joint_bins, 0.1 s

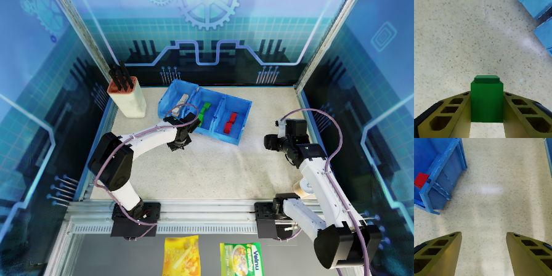R joints 4 54 43 -39 2 2, 269 -294 165, 63 0 -78, 1 -100 0, 59. L joints -38 100 69 -52 -20 -68, 295 144 84, 29 21 -93, 51 -86 -4, 31. Camera -113 2 847, 50 0 -87, 0 -100 0

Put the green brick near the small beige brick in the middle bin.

128 128 128 128 128 128 156 128 128 128 128 128 128 0
